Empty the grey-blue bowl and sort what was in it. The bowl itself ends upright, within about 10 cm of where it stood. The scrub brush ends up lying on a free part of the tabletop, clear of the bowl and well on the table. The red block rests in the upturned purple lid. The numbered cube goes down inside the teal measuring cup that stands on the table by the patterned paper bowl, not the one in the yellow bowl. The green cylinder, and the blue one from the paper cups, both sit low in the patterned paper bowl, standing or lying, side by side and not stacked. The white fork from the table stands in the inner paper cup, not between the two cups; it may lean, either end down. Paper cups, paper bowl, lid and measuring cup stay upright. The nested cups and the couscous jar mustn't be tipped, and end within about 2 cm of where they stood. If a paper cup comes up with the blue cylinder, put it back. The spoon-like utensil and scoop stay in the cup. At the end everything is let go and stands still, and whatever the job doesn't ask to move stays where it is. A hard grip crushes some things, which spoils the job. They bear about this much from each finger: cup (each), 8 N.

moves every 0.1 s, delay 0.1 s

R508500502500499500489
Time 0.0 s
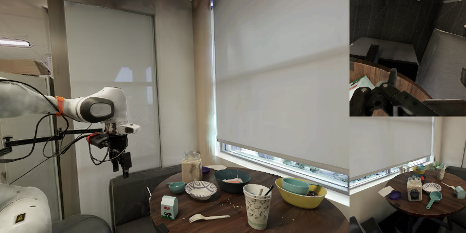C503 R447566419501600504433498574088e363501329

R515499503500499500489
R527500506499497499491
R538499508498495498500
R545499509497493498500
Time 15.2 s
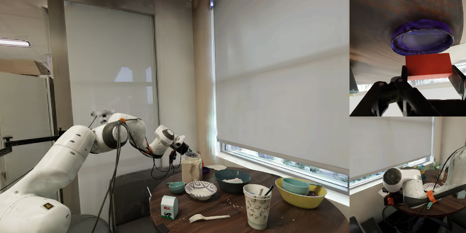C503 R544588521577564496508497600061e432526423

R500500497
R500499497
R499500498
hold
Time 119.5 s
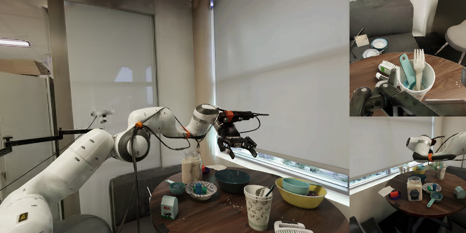C503 R569547405514549414402497482088e460531403

hold
hold
hold
hold
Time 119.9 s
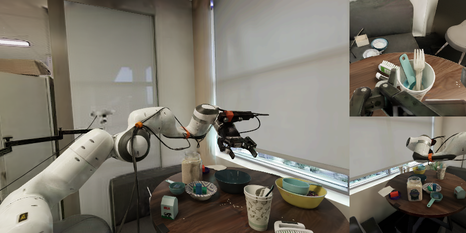C503 R569547405514549414402497482088e460531403

done
